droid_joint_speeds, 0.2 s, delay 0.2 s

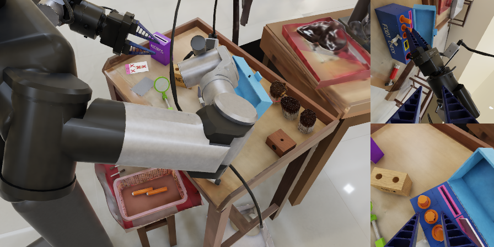R joints -66 -39 69 -85 -49 39 -62, 512 7 116, 50 48 -72, 68 -73 -1, 34. L joints 3 54 -12 -138 56 32 -9, 369 89 268, 65 -66 -38, 45 -6 89, 32. Camera -23 -537 853, 39 48 -79, 78 -63 0

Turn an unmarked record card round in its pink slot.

[-0.25, 0.39, -0.20, 0.22, 0.16, 1.07, 1.14, 0.36, 0.00, 0.00, 0.00, 0.00, 0.00, 0.00, 0.00, 0.69]
